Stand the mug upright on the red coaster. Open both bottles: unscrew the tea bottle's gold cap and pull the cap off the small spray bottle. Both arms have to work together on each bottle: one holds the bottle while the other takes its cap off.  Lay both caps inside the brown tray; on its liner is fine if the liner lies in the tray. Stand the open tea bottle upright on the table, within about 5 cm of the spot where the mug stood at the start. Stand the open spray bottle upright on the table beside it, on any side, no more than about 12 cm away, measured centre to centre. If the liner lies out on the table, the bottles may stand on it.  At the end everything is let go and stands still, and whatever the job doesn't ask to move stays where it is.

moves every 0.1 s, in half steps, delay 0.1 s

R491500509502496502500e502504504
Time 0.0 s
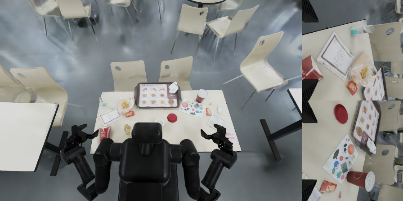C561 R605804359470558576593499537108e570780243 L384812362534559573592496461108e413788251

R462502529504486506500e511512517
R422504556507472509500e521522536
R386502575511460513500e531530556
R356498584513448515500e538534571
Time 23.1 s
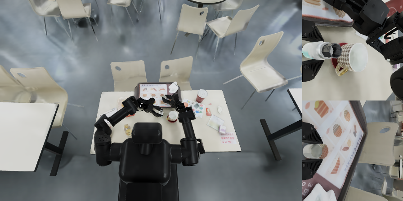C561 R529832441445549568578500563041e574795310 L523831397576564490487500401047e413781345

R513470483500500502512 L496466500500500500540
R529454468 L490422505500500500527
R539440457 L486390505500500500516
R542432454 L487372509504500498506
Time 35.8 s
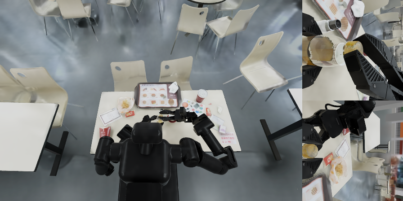C561 R514788374409537518519500598030e611769284 L520815376574547548554500416055e419802284

R500500498500486500490 L500500498500514500490
R500500498500472500490 L502500496500528500490
R500498500500466500490 L500498500500534500490
R500498502500462500490 L500498500500536500490
R498498504502462500490 L498498502502538500490
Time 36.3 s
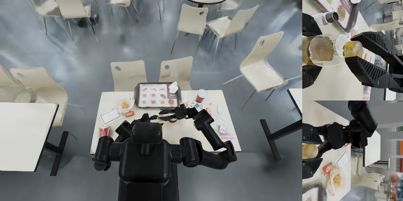C561 R514789373407537498498501600030e612769294 L521815374583547531536499407055e414802293

R498498506502462500490 L498498504502538500490
R498496506502462500490 L498498504502538500490
R498496506502462500490 L500498502502538502490
R499494508502468500490 L498500502500534502490
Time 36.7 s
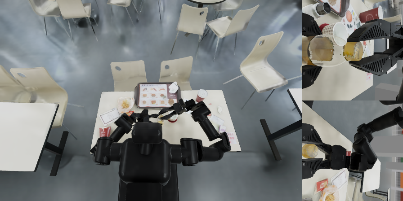C561 R515788372412537471469501595030e608771309 L521815373588547506507500400055e409799307

R499490508502472500490 L498500502500530500490
R498490506502476500490e488482555 L500500500500524500490
R499490508502484500490e499474542 L498502500500516500490
R502492504500488500490 L502500496500514500490
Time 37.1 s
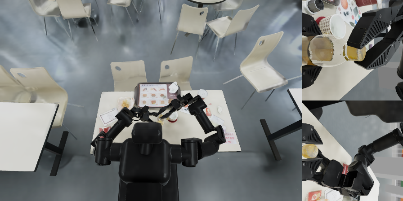C561 R514787372419537454450500587030e603771321 L520815373588547489487500401055e409796318

R500492502500488500490 L502500494498514500490
R498494504500492500490e502478524 L502500496498510500490
R498496506e509478515
R502502504 L504498496
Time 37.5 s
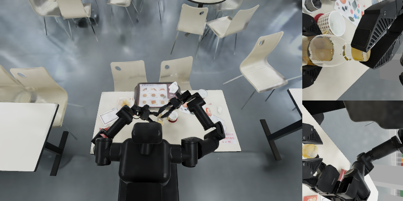C561 R514785372423537448444500583030e602768326 L520815373586548482480500402055e410795322

L502496496
L502496496
L502496498
L502496498
L502496498
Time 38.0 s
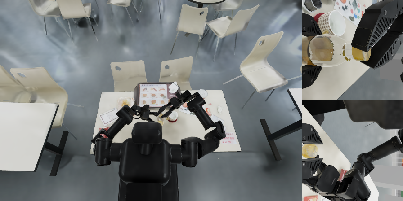C561 R514786372423537448444500583030e603767326 L520815373586547482480500402055e410795322

hold
hold
R500486502
R500472502
R500440504
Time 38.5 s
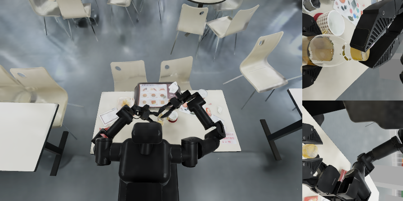C561 R515785372423537448444501583030e603766326 L521815372586547481479500402055e410795322

R500418500e525450514
R500444498e521460510 L498502502
R504486496 L498502502
R500502494
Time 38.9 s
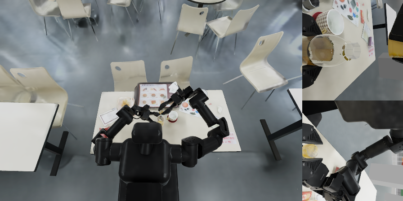C561 R515773373423537449445500583030e606760328 L521815372586547481479500402055e410795322

R500502496
R500502496
R500500496
R500500496
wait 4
R491506513502504500490e494506502
R474524550504518500490e481522510
R452548602506534502490e459540517
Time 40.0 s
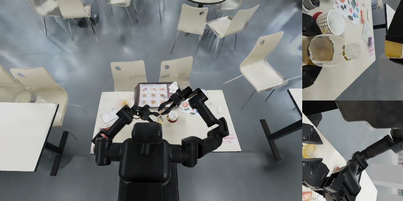C561 R513775375422538451447499585030e604762329 L521815372586547481479500402055e410795322

R437570641506548504490e439556521
R429588664504558502490e421568520
R434606672500562500490e407570518
R441620665498564498490e399568512
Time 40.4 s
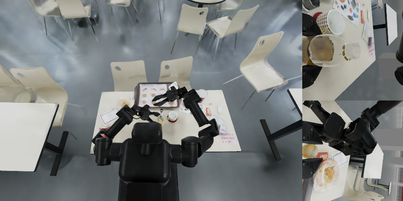C561 R501791406410540485482495598030e592772333 L521815372586547481479500402055e410795322

R449634643494562496490e396562504
R459634610492554495490e400552498
R468626577489544493490e411540495
R476598548491534493490e431526493
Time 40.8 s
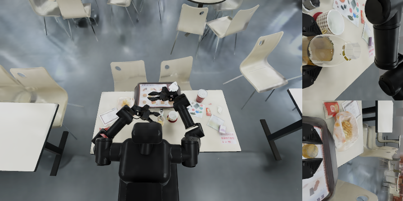C561 R491819434414545523524498597030e572784334 L521815372586547481479500402055e410795322

R484560523494520495490e457516495
R493522509498506498490e482506499
R502502506
R504498506
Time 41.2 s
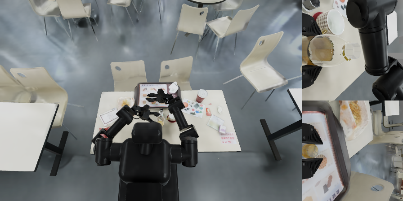C561 R488830438418549531535500594030e564787333 L521815372586547481479500402055e410795322

R502496504
R502496504
R502496504
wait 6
R500504500 L500504500
R500506500 L502508500
R500508500 L502508500
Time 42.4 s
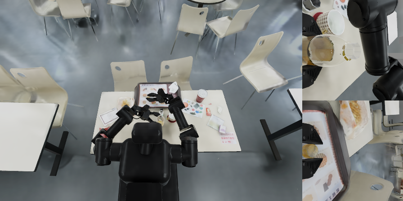C561 R489830439418549531536500593030e564787333 L520815372586547481479500402055e410795322

R500508500 L502508498
R498510500e514492505 L502508498
R498510500e517492507 L502508496
R502512498 L504506496
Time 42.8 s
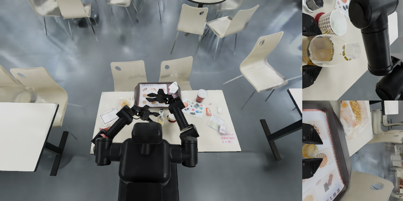C561 R488831439418548531536500593030e565786334 L520817373586547482479500402055e410795322

R500506498 L504504496
L502502498
L502502498
L502502498
L502502498
L502502498
hold
R502500500500500502540 L500500498500500500540
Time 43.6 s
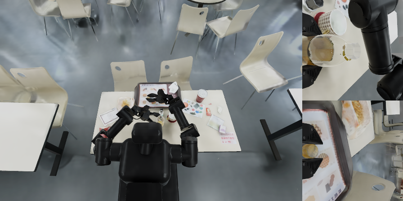C561 R489832439418549531536500593030e566786334 L521817372586547481479500402055e410795322

R502498500500500502540 L498500500500500500540
R510486497500502500540 L492484501500500500540
R515470493500502500540 L484468505502500500532
R525446490500500500530e541494491 L473442508502500498519
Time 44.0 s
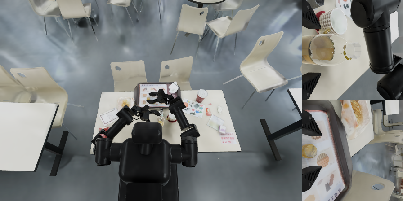C561 R490830438418549532536500593070e567786333 L520816372586547481479499402094e409795322

R533432487500500500519e550490492 L465426511502500498510
R537426489502500500508 L463418515
R535424487 L463418513
R521458490 L479450510
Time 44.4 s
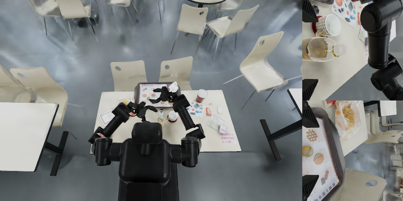C561 R496816436418549532536500593095e575784331 L513803373586547481479499402108e405792324

R506486498 L495480506
R500504496 L500494500
L500494500
L500494500
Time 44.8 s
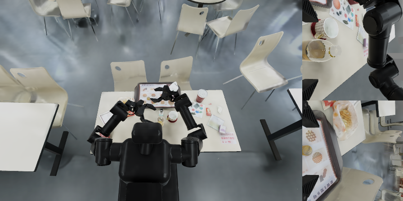C561 R498812436419548532536500593095e578784331 L511799374586547481479500402108e404791325

L500494500
L500496500
hold
hold
hold
